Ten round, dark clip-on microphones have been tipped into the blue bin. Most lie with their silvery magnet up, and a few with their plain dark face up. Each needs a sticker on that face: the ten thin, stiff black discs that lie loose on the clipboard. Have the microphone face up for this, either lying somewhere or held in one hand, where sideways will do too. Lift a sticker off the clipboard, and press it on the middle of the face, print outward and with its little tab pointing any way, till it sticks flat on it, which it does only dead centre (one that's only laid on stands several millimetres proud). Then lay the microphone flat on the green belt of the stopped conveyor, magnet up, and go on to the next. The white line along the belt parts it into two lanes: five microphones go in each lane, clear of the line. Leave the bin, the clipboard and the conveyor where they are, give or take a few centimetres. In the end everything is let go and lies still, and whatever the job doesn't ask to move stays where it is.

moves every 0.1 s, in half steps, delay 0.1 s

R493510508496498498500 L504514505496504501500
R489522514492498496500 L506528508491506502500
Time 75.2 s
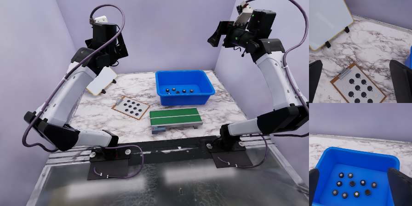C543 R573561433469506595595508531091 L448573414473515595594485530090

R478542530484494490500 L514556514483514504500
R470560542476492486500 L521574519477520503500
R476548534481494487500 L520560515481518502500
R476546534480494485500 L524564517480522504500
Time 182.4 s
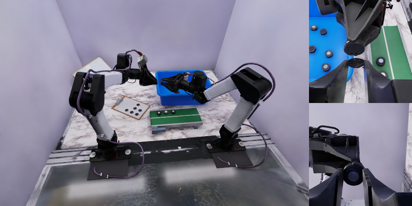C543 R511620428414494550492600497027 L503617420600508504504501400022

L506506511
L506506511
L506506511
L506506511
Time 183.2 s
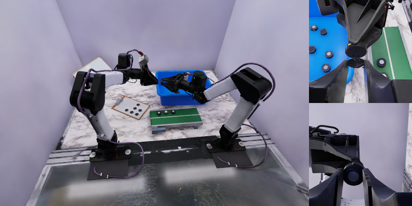C543 R511620428414494550492600497027 L504618422599509505505500400022

hold
hold
hold
hold
L500498497
L499498496
L501498494
L501498494
L499498496
L499498496
L499498496
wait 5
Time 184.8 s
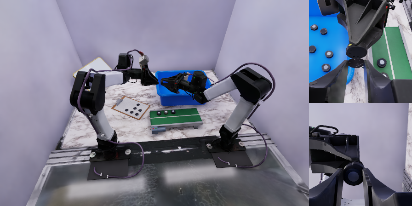C543 R511620428414495550492600497027 L504617421599509505505500400022

hold
L500504500
L500506500
L500506500
L503506500
L507508499
L510508500
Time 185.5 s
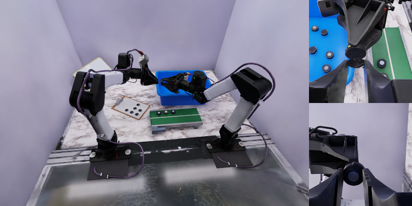C543 R511620428414495550492600497027 L504617421599509505505501400022

L513508503
L512508506
L514508504
L515508503
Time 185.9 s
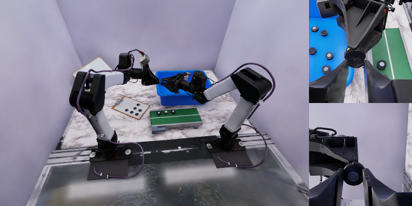C543 R511620428414495550492600497027 L505617421599509506506501400022

L518510501
L520508499
L523506500
L518506501
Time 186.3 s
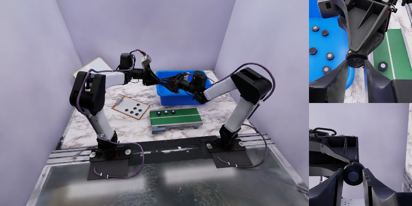C543 R511619427413494550492600497027 L507617421599509507507500400022

L517506502
L514506501
L513506500
L513506500
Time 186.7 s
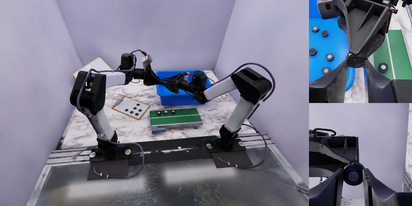C543 R511619428413494550492600497027 L508617422599509508507500400022

L512506498
L512506498
L512506498
L512504498
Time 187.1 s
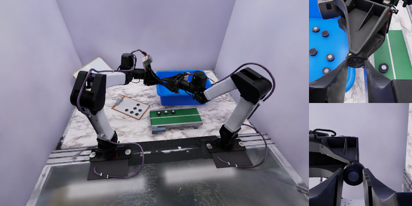C543 R511620428414495550492600496027 L508618422599509508508500400022

L510502497
R496494495 L509498495
R496492495 L508496494
R496492495 L508496494
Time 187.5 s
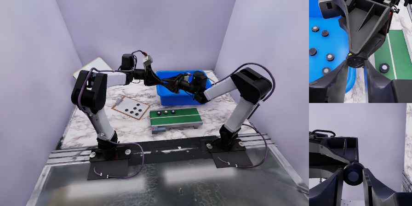C543 R511621428414496551493600496027 L508619423599509507507500400022

R495492497 L508496494
R495492497 L507496492
R496492495 L507496492
R496492495 L507496492
R496492495 L507496492
R495492497 L507496492
R495492497 L499496493500504500534
R496492495 L494494492500504500534
R497492497 L490494490500504500529
R500490500 L487494490
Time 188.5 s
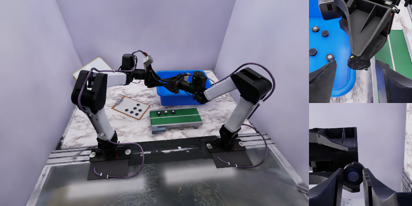C543 R511621427413496550493600496027 L509619422599509506506500400054

R507492505 L471494503
R511492504 L465496505
R514492504 L455494505
R518492503 L448492506501494502500
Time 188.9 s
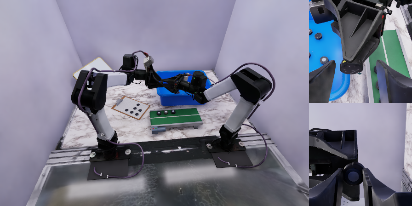C543 R511621427413496550493600496027 L510619420600509503503499400055

R518498501506498498490 L433496503502494506500
R522500498509496492490 L423498500502496512500
R521506491515492483490 L421508497503498523500
R523512484518488475490 L421514497505500532500
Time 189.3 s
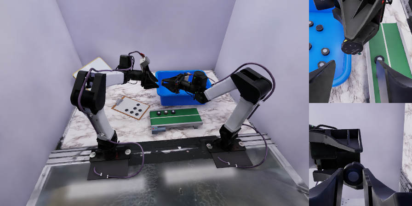C543 R512622428413498549496600497027 L502620422599513504504500400055

R525516480522482467490 L426532491501502540500
R526520479525478461490 L425562486494500546500
R526524479529476456490 L421578485489498550500
R525522477530474455490 L420576480489498553500
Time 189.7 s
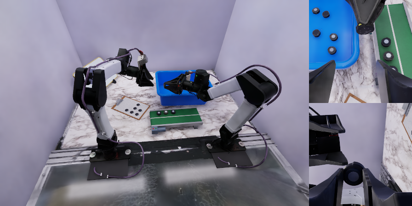C543 R516626426410509543513599507027 L495623423595530503501505400055

R525522477532474454490 L421566482493500552500
R527524476532472454490 L422556483496500552500
R527528476531474452490 L422554486496500552484
R530530476528474452490 L420552490496498552484
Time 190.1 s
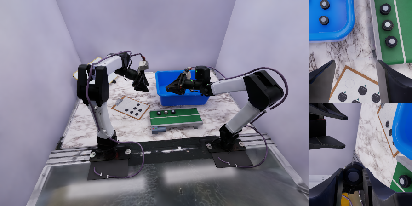C543 R517629423409521536530593521027 L489630422588548501499504400054

R531530475528474452490 L421550492496498552488
R534528475529474453490 L422550493496498552500
R535526477529474453490 L422548493496498552500
R535526477529474453490 L422546493497500551500
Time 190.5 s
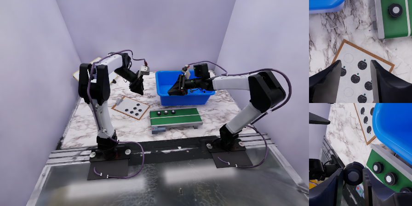C543 R520634420412538530547580536027 L482638422575567501497504400040

R535524479531476452490 L427546492497500551500
R536524481531476452490 L428544491497502551500
R534526478531476452490 L427544489496500552500
R535524479531476452490 L424546489494500553500
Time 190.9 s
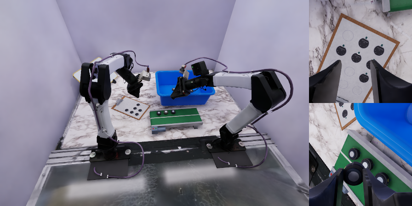C543 R524640417421556525559560554027 L475645423556583501495505400040

R536524484531478452490 L423548488494500553500
R537522485531478452490 L422552486493500555500
R537520488532480454490 L419554483493500555500
R535522489532480454490 L419556486493500555500
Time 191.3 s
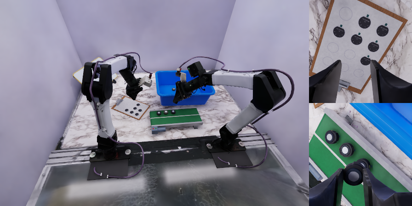C543 R527646414431568524563541566027 L470650423539592501492505400040

R535520492530482458490 L420554487493498552500
R533518496530484460490 L423550490495498548500
R530514499525486467490 L430546490496498542500
R528514500523490471490 L436540490496496537500
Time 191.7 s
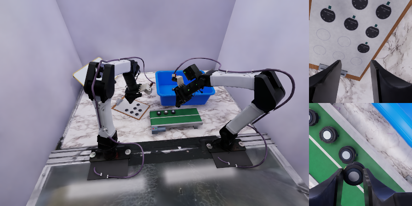C543 R530651411444578527562518577027 L463658423519598500489502401040

R524524498517492476490 L441538491496496534500
R523532497514494479490 L446538490495496529500
R520530496509496485490 L453530489495496522500
R513530500507498492490 L459528487494496518500
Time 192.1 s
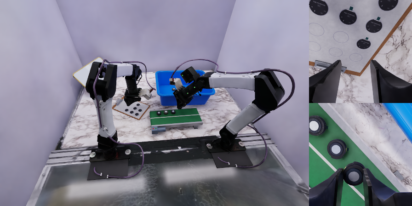C543 R533656410453583530558503581027 L459664423505600501488502401040

R507524505 L464524488494494512500
R501524504 L467524485493494511500
R498524504 L468524482492494509500
R497518505 L468518482492496509500
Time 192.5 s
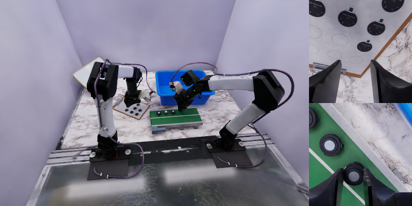C543 R534659410454583531557501582027 L458667424503600502488502401040

R497516505 L468518482492496509500
R498518504 L469518481492496509500
R498520501 L469522481491496508500
R500520500 L469520481491496508500
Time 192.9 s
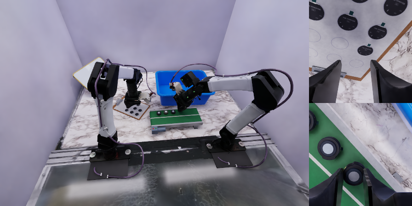C543 R534660410453582532557501582027 L458669424503600502488503401040

R500514500 L469514481491496508500
R500510500 L471508483492496506500
R500508500 L469506481491496508500
R500508500 L468506480491496508500
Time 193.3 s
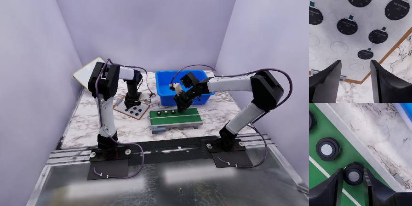C543 R534661410453582532557501582027 L458671424503600503488503401040

R500508500 L470504478491496508500
R502508499 L471504480491496508500
R502506499 L476502483492496506500
L483500488495496504500
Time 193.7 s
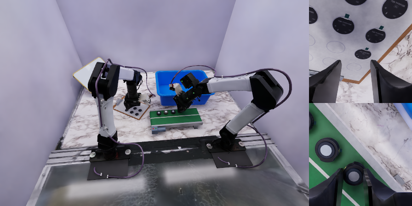C543 R534662410453582532557501582027 L457671423501600501489501401040

L491500492
L498500494
hold
hold
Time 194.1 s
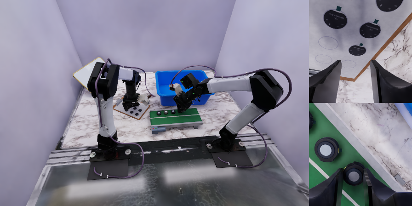C543 R534662410453582532557501582027 L455671421499600499490499400040

hold
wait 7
R500500500499502498520
R500500500499502498520
R500500500500500500518
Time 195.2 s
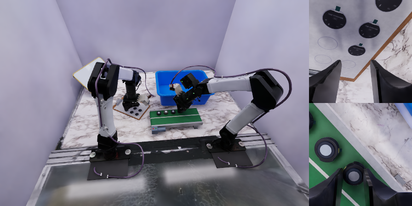C543 R534662410453582532558501582037 L455671421499600499490499400040

hold
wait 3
R500482503
R501466502
R500430503
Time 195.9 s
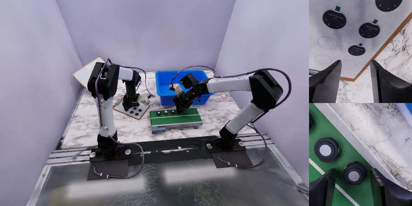C543 R534663410454583532558501582046 L455671421499600499490499400040

R498394504
R498362517504502502500
R503348523
R510360541497506497500
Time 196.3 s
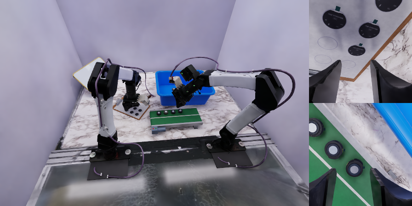C543 R532648413452581534558501582046 L455671421499600499490499400040

R518376557492508493500
R520422566490508490500
R519458565488506489500
R515476557487502490500
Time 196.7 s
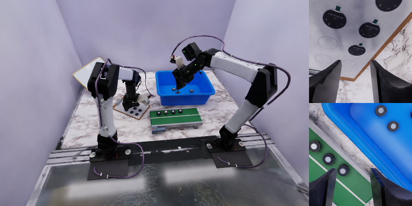C543 R532627426453579539564500577046 L455671421499600499490499400040

R509482536491498495500
R505486547495498497500
R504496553496498498500
R502498576497500500500
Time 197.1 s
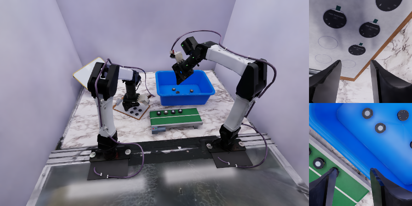C543 R533625435458582538567500574046 L455671421499600499490499400040

R499500562
R499514560
R497520557498498501500
R495526571
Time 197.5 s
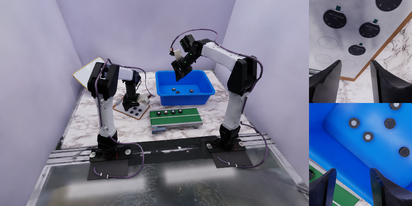C543 R534627445460583538570501572046 L455671421499600499490499400040

R498522561
R495528563503500503500
R490530564507500505500
R488532577508500507500
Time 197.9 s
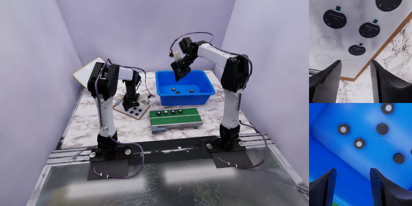C543 R535634454462585537572502570046 L455671421500600499490499400040

R489526566508500507500
R491532569507500505500
R490534567508500507500
R488538577509502505500
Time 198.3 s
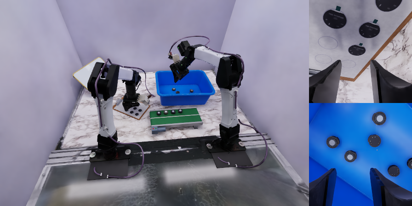C543 R535642462464585538574502567046 L455671421500600499490499400040

R492532563509500505500
R492536563507500505500
R493538565509502505500
R493536570509502505500
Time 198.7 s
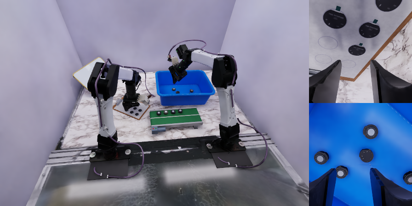C543 R534650470464585539575502566046 L455671421500600499490499400040

R493546565507502505500
R496542555507502505500
R496524542507500505500
R494516533509500505500
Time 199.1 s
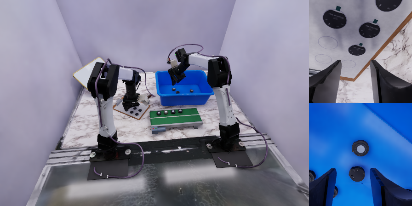C543 R534659477465585539577502564046 L455671421500600499490499400040

R493514526509500505500
R493518523507498505500
R497526515
R499532508
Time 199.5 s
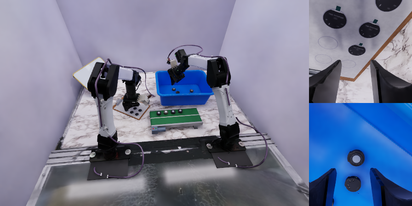C543 R533661481464583543577501564046 L455671421500600499490499400040

R501534504
R503532503
R503532503
R503530503
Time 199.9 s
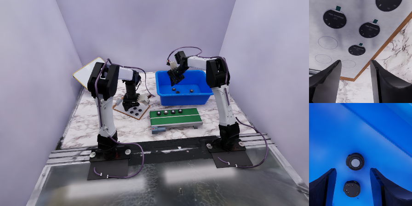C543 R533664481464583543577501564046 L455671421500600499490499400040

R503524503
R501518502
R500514503
R501514502
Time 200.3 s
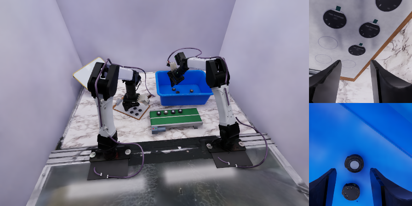C543 R533665481464583543577501563046 L455671421500600499490499400040

R501514502
R502514499
R502510499
R499504498
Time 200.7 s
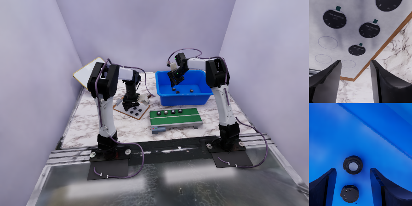C543 R534667481464583542577501563046 L455671421500600499490499400040

hold
R497496500
R498496501
R498496501
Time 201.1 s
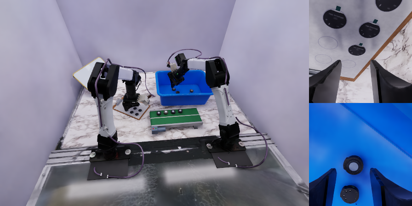C543 R534667481463583542577502564046 L455671421500600499490499400040

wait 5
R498506501 L497508500
R497512503 L497518500
R497520503 L497526500
R497526503 L498528504
R497528500 L499528508
